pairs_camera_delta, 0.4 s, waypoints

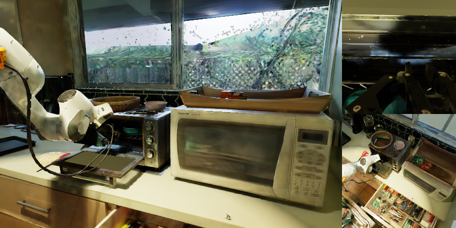R -271 123 1005, 27 55 79, -93 -6 36, 27. Camera 436, -1 -98 -19

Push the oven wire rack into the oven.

position x=+3 y=-2 z=+10 rotation rx=+1.6 ry=+0.1 rz=-0.8 grip=-1
